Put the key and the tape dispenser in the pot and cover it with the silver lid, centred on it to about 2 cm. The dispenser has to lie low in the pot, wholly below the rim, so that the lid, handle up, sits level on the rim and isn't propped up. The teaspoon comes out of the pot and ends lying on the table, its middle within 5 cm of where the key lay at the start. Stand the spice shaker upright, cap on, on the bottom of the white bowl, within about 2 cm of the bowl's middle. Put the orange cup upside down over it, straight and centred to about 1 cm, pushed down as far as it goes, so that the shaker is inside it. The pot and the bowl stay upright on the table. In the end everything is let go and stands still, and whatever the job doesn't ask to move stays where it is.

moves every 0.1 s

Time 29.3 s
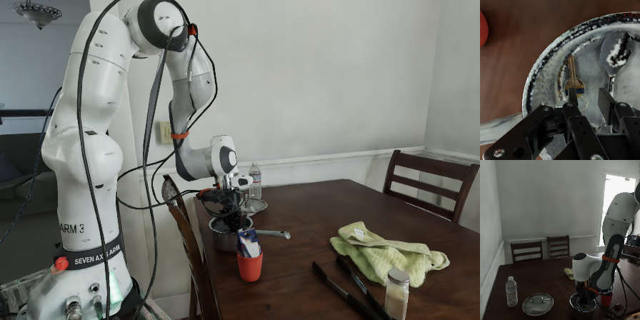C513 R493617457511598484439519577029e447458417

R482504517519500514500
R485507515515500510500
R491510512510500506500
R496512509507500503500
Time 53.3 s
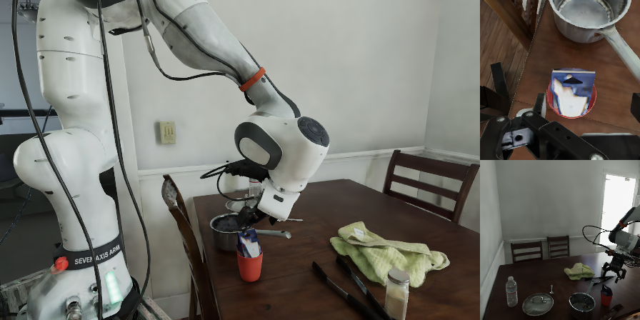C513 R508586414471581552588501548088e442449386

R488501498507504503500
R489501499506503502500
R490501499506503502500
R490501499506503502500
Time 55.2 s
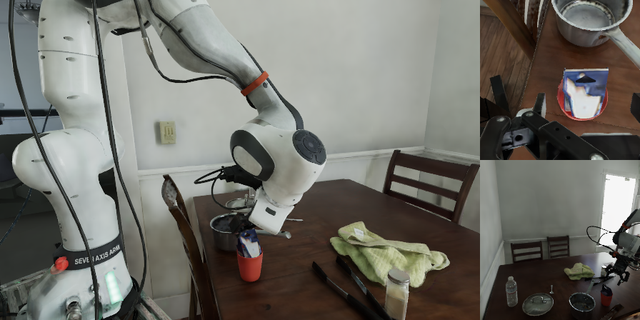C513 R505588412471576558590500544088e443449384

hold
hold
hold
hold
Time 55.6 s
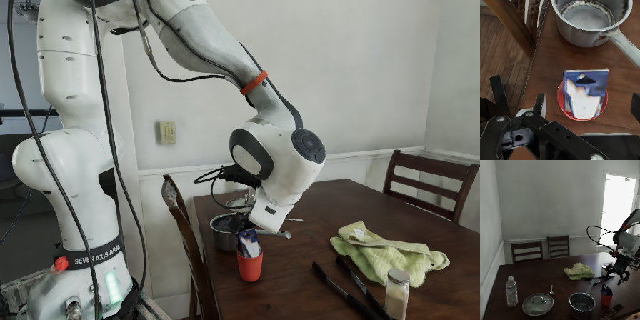C513 R505588412472576558590500544088e443449384

hold
R499509507
R498517514500499500500
R497524518
R498529517
R499531514
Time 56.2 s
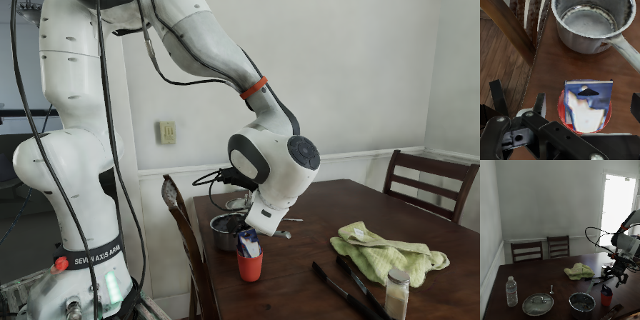C513 R503590416471575559590501544088e444449385

R501526508
R502523506
R503521505
R504520505
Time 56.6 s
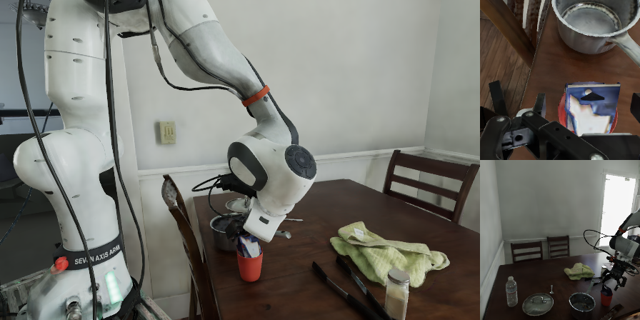C513 R502595418470575559590501544088e447451386

R503520505498499498500
R502520505498499498500
R502520505
R502519505
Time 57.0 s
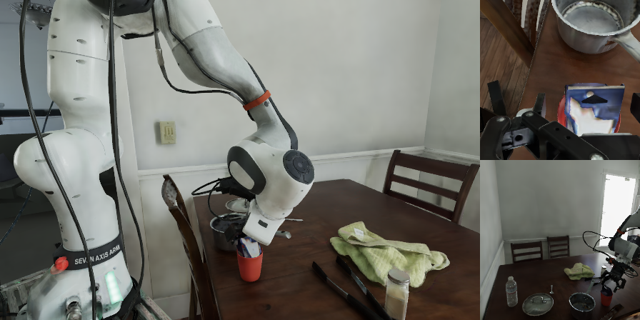C513 R501597419470575559590501544088e449452386

R503516504
R504513502
R504512501
R505511501
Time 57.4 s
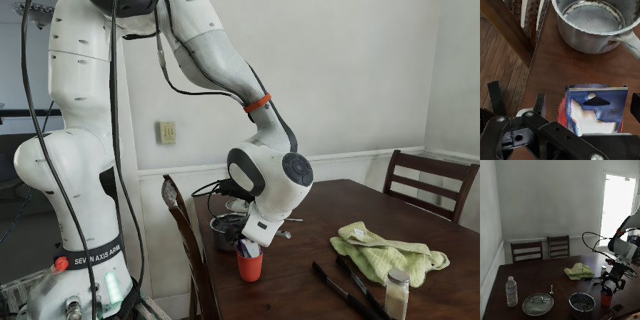C513 R501599420470575559590501544088e450452386

R505511501
R503509501
R502507501
R502503501
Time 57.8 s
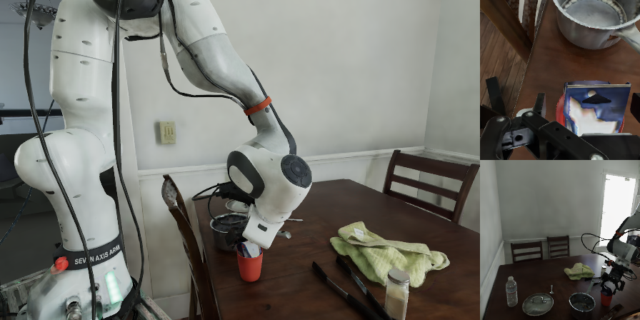C513 R501601420471576558589500545088e452453387

R503501500
R503499500
R503498500
R502498500
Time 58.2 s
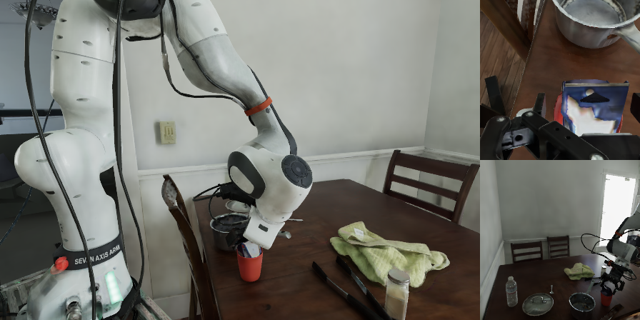C513 R502601420471576558589500545088e452453387

hold
hold
hold
hold
R499499500500500501460
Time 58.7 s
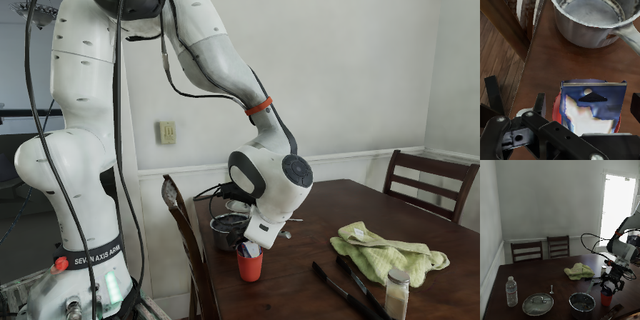C513 R502601420471577558589500545087e452453387

R499499500500500501460
R499499500500500501460
R499499500500500501460
R499499500500500501460
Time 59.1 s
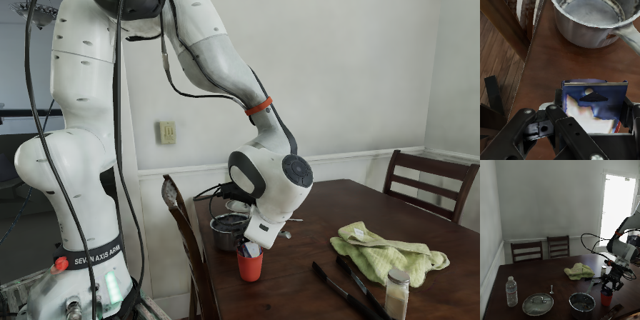C513 R502601420471577558589500545055e452453387

R499500500500500501460
R499500500500500501460
R499500500500500501460
hold
hold
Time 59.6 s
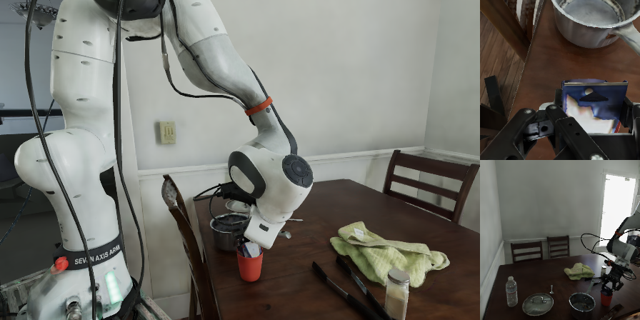C513 R502601420471577558589500545055e452453387

hold
hold
R499494500
R499489499
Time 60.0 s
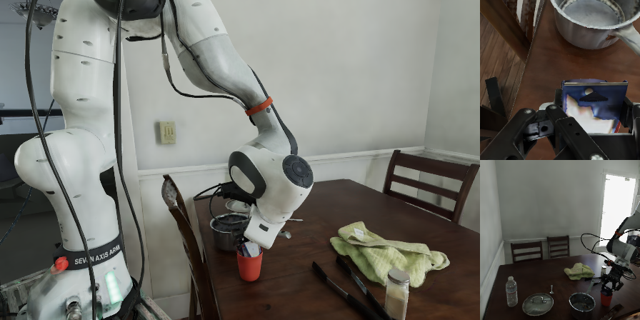C513 R502601421471576558590501545055e452453387

R500474499
R500461498
R498450504496499497490
R495445510492499495490
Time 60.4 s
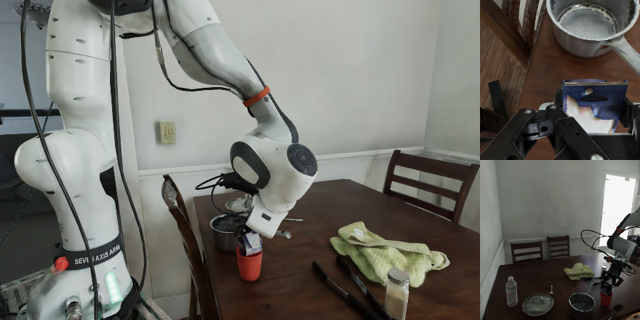C513 R503593421470576558589502545055e446451387

R487458524486499492490
R479472535482498490490
R478487528484498491490
R479496527482498490490
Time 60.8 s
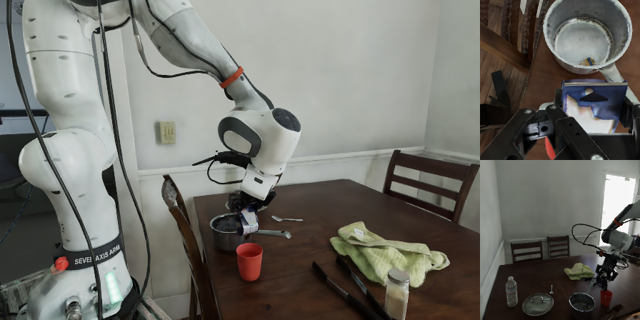C513 R500584432473584547589503546055e432446390

R482501525480499488490
R488502516483500489490
R487501522482499489490
R487500525481499488490
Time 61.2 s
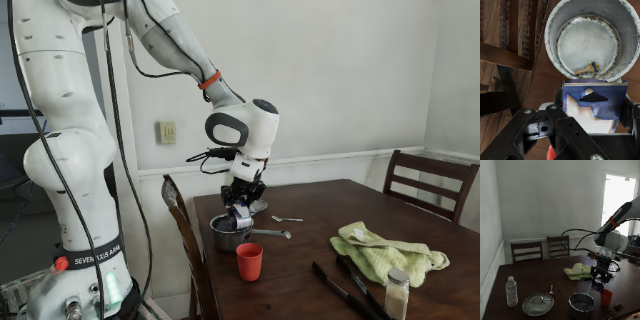C513 R495585441478592531588506547055e426445393

R492499519485499489490
R491500524484499488490
R491501527482499487490
R494501519486499489490
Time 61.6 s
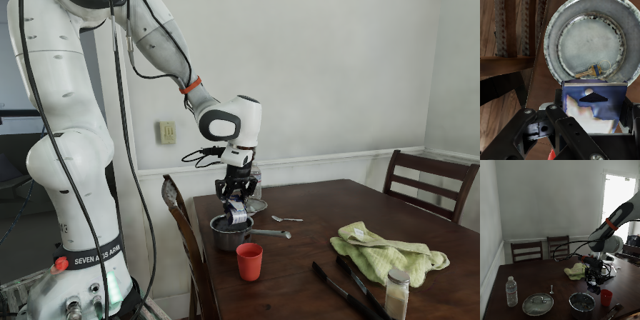C513 R491586449484598513588508547055e423445395

R494503524487499489490
R497505524488498489490
R499506525488498490490
R499509526490498491490
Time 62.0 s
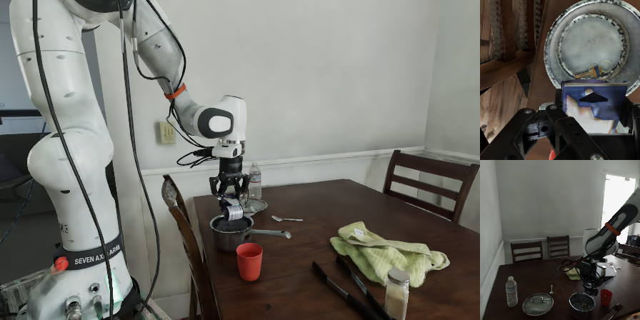C513 R488587455493600498588507547055e423446398

R500511524493499493490
R501512520495499495490
R502511517496498496490
R502509516497498496490
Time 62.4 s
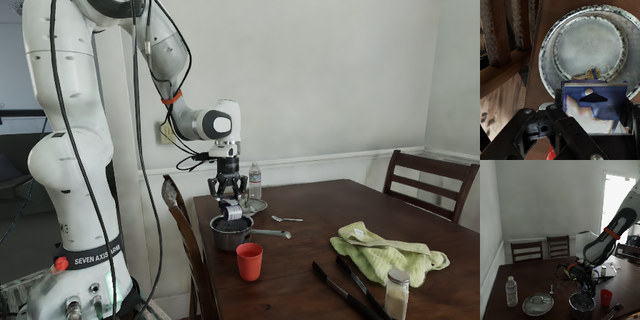C513 R488590459498599490588507547055e428447400

R501508515497498497490
R499507515497498497490
R498506514497498497490
R498504512498498498490
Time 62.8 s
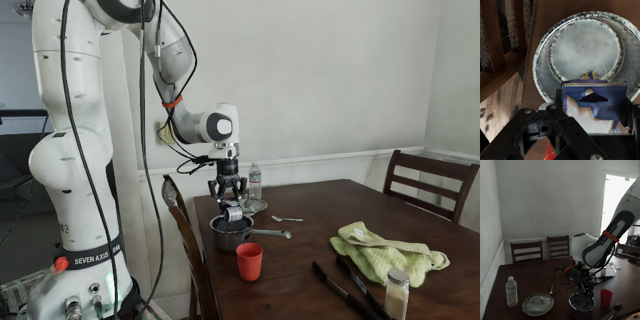C513 R488592462501599487588506546055e432448402

R498502509
R499500507
R499499505
R499499504
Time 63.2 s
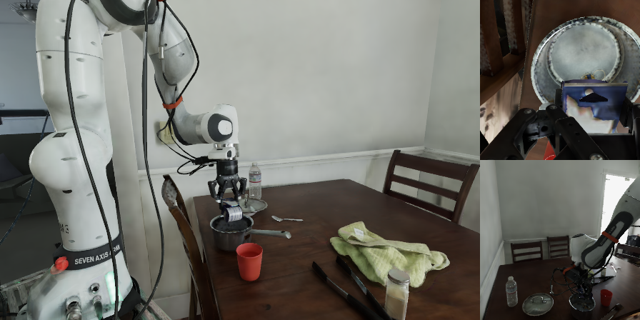C513 R488593463501599486588506547055e433448403

R498499503
R498499502
hold
hold
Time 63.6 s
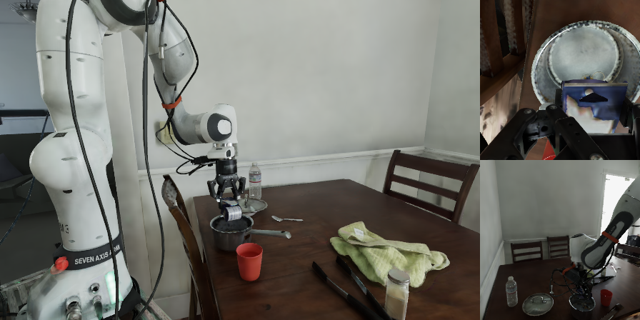C513 R487592464501599486588506548055e433448403

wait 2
R501514500
R501528501
R500539502
R500543505
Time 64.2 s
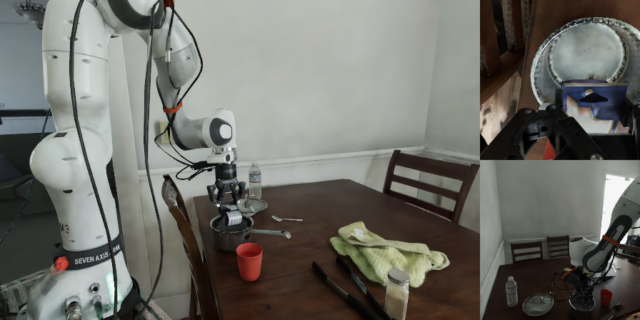C513 R487598462503598483587506548055e438450404

R501540506
R502529507503500501490
R502523508503500500490
R502519508503500500490
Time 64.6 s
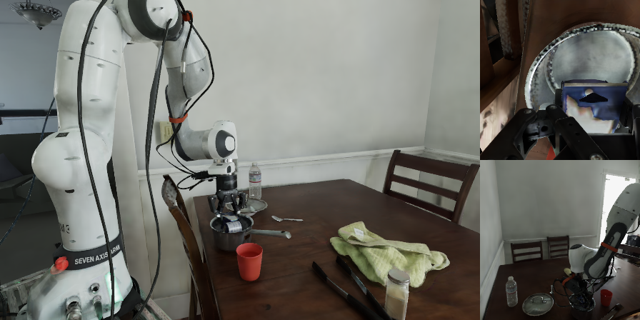C513 R487607462501598482587507548055e446454407

R502517508503500499490
R501516507503500499490
R501515506504500500490
R501514506504500500490
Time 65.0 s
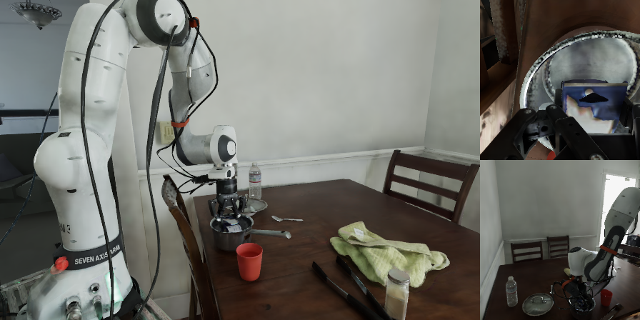C513 R487610462502598482587507548055e449456409

R501513505504500500490
R501513505503500500490
R501510506503500500490
R501507506504500500490
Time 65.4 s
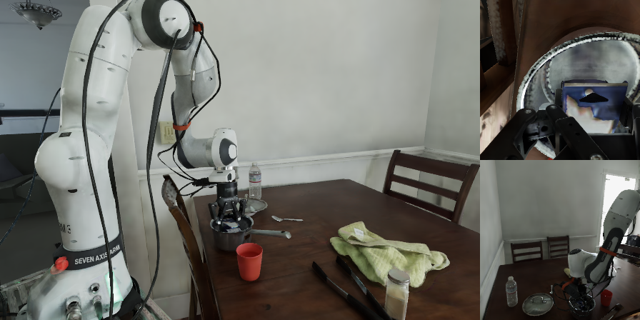C513 R487613462501598482587508548055e451457410

R501505507504500499490
R501504506504500499490
R500503505503500499490
R500503505503500500490
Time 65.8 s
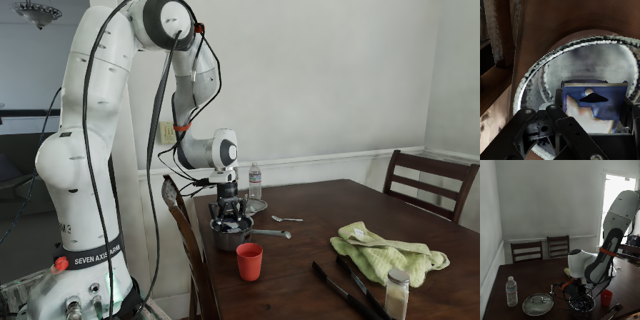C513 R487613463502599483588507548055e452457410

R500503503
R499502501
R499501500
hold
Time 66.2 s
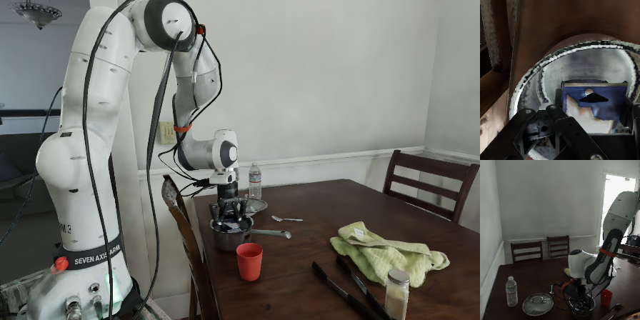C513 R487614464502599485588506548055e452458410

hold
hold
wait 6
R500499500500500500514
R500499500500500500510
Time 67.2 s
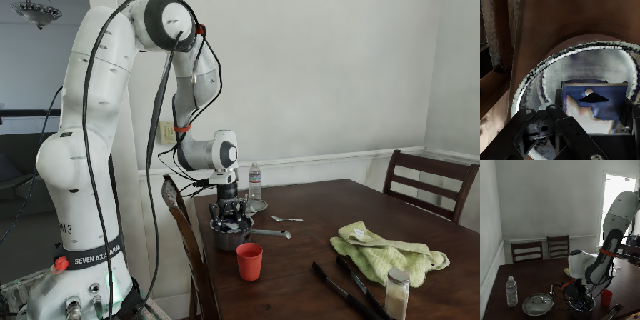C513 R487614464502599485588506548058e452458410

R500499500500500500510
R500499500500500500505
hold
hold
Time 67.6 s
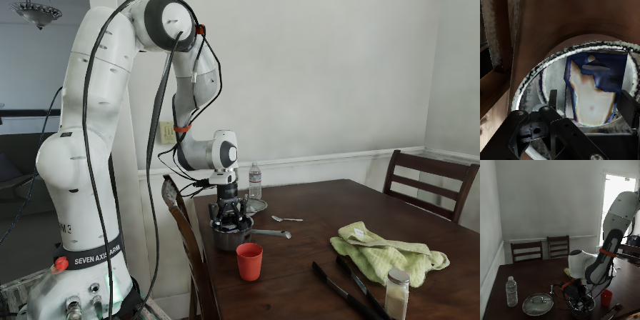C513 R487614464502599485588506548065e452458410

hold
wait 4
R499477501
R499455503
R503444517501504499500
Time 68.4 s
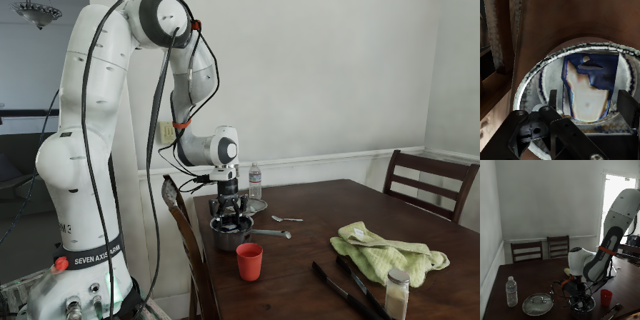C513 R487609466500599487588506547065e449456409

R507442527500507498500
R510460535500510498500
R512479541500512500500
R512495544500515501500
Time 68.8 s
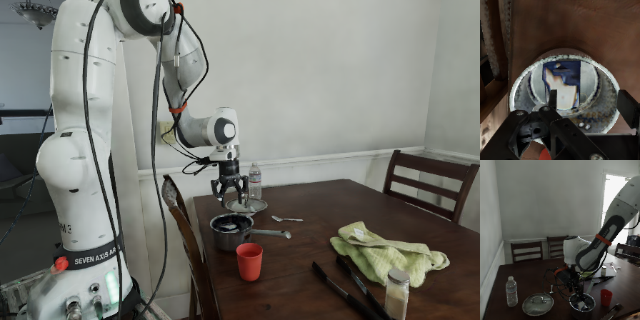C513 R490595476504599490592500540065e441452408

R512504547501516502500
R513509550501517503500
R515511551501517503500
R516511552500517503500
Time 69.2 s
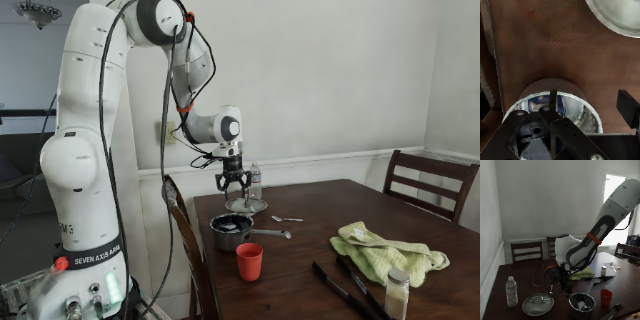C513 R493594490503600494596499527065e446456412

R517511552500517503500
R517510552500517502500
R518510552500517502500
R518510552500517502500
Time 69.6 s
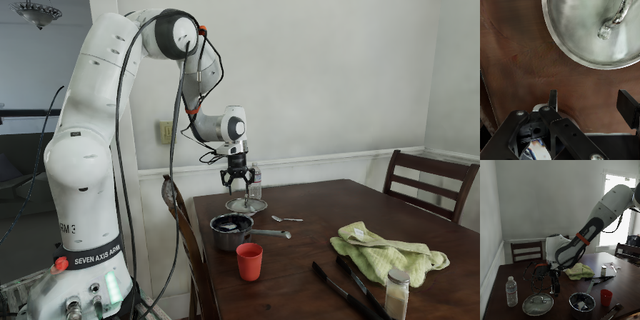C513 R496595505502600498599498513065e451461419

R517510549500517502500e513530536
R514510537499514502500e507525532
R513510532499512502500
R511509527498511502500
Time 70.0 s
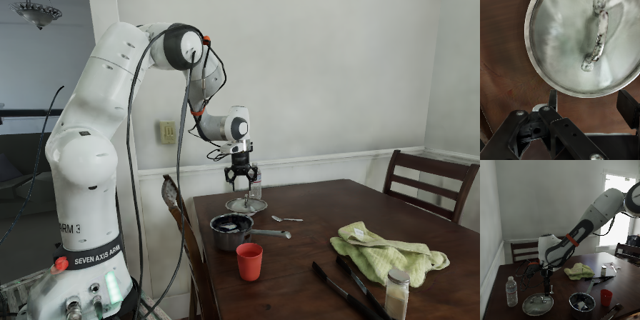C513 R499595516501600500600499502065e452466426

R511508524498510502500
R511508521498509502500e501519523
R510509517498508502500e498517523
R508509515498507501500
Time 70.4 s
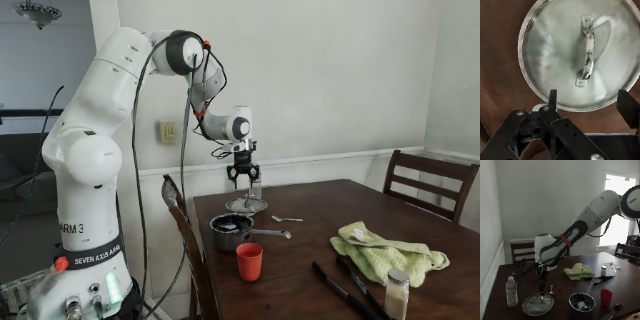C513 R501595522501600502600499495065e452469430

R506509513497505501500
R506509511497505501500
R507509510497506502500
R507509509497506502500e497515518
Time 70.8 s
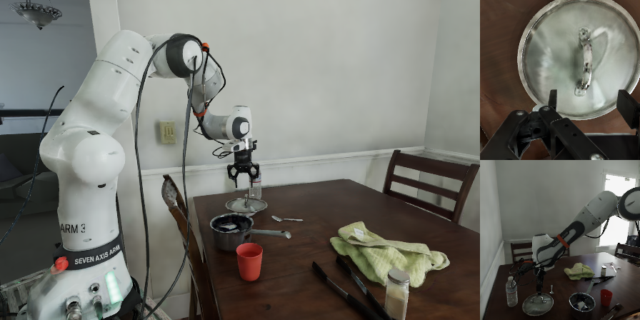C513 R502595525501600503600499493065e450471433

R506510506497505502500e496513517
R504509504497503501500
R502509502497502502500
R503509500497501502500
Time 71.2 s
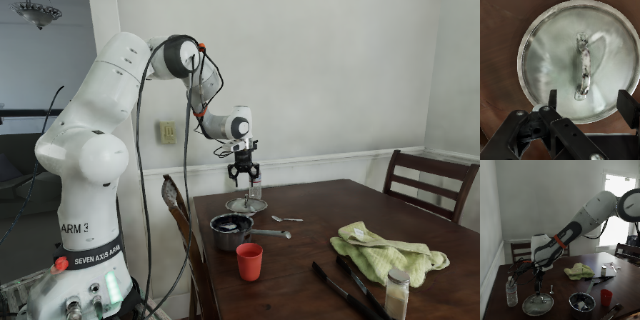C513 R502595527502600503599499490065e448472435

R505509499497501502500
R505509499497501502500
R504509500497501502500
R502507501
